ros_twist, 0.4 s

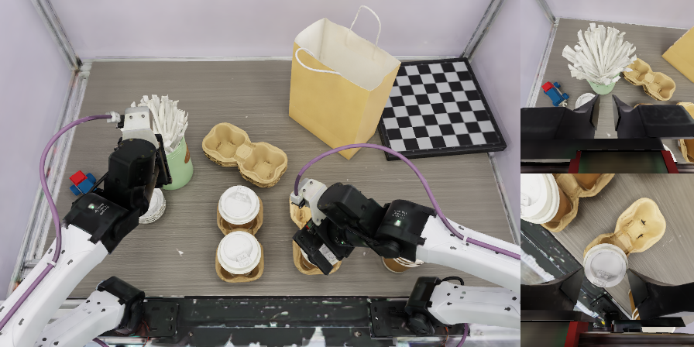R 132 -104 115, 34 42 -84, 78 -63 0, 86. L 275 238 215, 90 4 -44, 7 -100 5, 26. Camera -176 23 951, 49 0 -87, 0 -100 -1

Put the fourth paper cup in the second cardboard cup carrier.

right_twist: {linear: {x: -0.008, y: -0.028, z: 0.087}, angular: {x: -0.08, y: 0.05, z: -0.03}}
right_gripper: {position: 0.087}
left_twist: {linear: {x: 0.000, y: 0.000, z: 0.000}, angular: {x: 0.00, y: 0.00, z: 0.00}}
left_gripper: {position: 0.026}
